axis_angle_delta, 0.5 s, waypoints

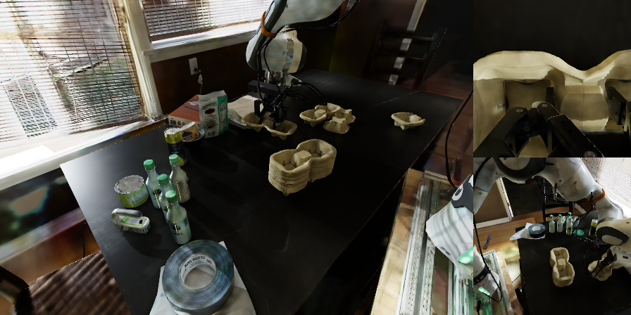R 606 -226 90, 3 20 -98, 100 6 4, 56. Camera 199 506 540, 50 -64 -58, -80 -59 -4

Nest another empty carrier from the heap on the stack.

position: -2.2 1.0 1.4; rotation: 0.21 0.94 -0.27 2.9; gripper: 1.7
